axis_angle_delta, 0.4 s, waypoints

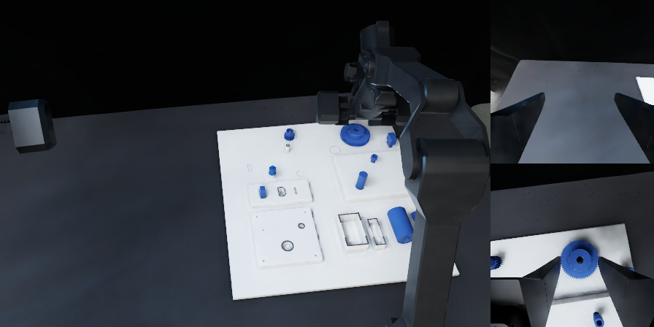R 501 -342 55, 41 -8 -91, -18 -98 1, 47. L 352 254 275, 76 1 -65, 2 -100 0, 86. Camera -117 -21 701, 64 -9 -76, -15 -99 -1

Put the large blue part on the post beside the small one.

right position: 0.0 -0.2 -1.7; rotation: 0.41 -0.16 -0.90 0.4
left position: 0.0 0.0 0.0; rotation: -0.15 -0.93 0.34 0.1
